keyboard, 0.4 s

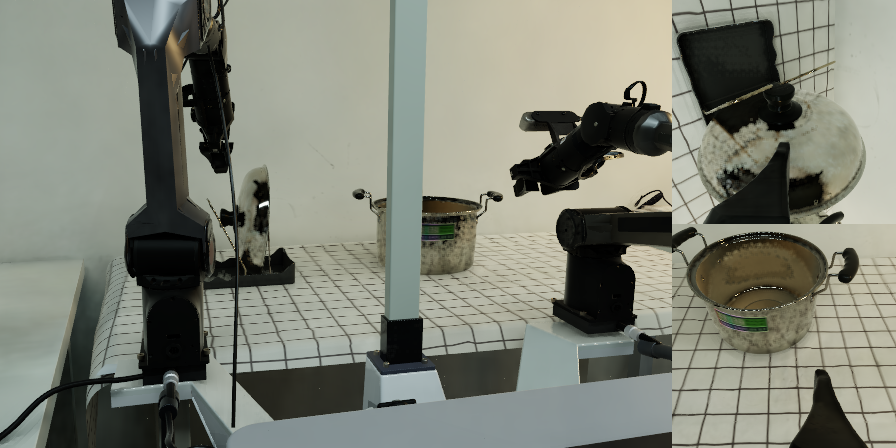R 337 134 1037, -20 51 84, 97 0 23, 44. L -206 79 1099, -2 80 60, -9 -60 80, 80. Camera 326, 0 19 98, 100 -1 0

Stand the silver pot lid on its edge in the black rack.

-
